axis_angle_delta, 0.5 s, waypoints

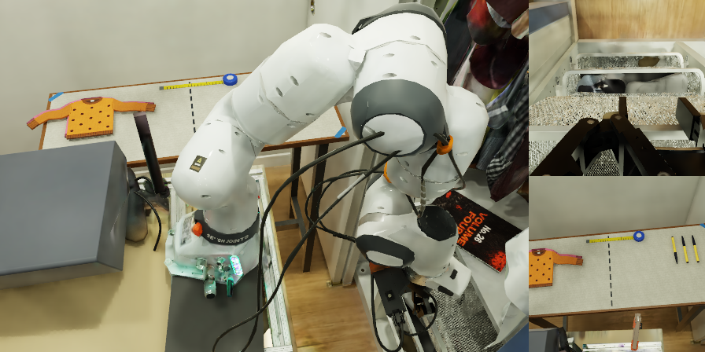R -91 -410 -80, 2 -13 -99, 99 12 1, 50. Camera -564 -47 932, 65 -2 -76, -3 -100 0

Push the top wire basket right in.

position: 0.3 -5.7 0.4; rotation: -1.00 -0.06 -0.08 7.1; gripper: 5.0
